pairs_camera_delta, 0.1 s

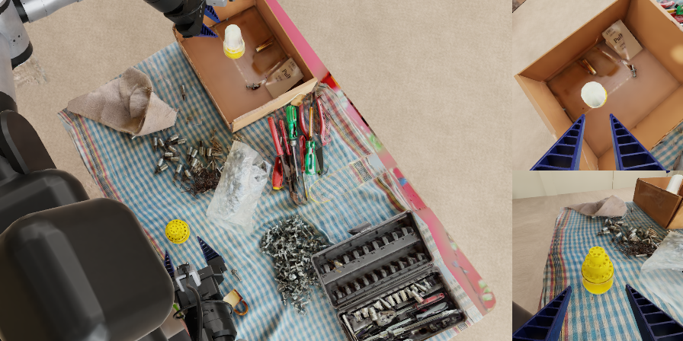R -158 168 1221, -38 -75 53, 91 -40 9, 73. L -89 -318 1242, 55 23 80, -14 97 -19, 34. Camera 1274, 0 -20 -98

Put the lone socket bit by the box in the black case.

R: position x=+15 y=+16 z=-19 rotation rx=-0.4 ry=+0.5 rz=+1.3 grip=+1 | L: position x=-17 y=+17 z=-12 rotation rx=+3.0 ry=-0.8 rz=+8.3 grip=-13
